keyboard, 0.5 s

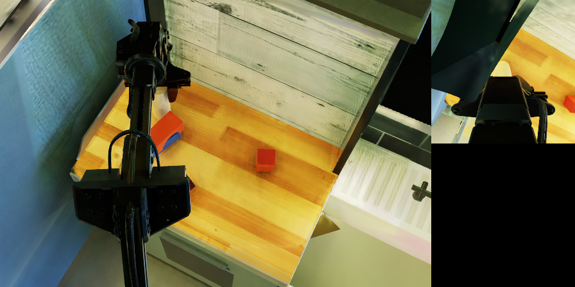R -89 753 425, -1 100 5, 100 1 2, 29. Camera 843, 0 91 41, 100 0 0

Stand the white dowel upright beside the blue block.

> f14 w1 l1 x7
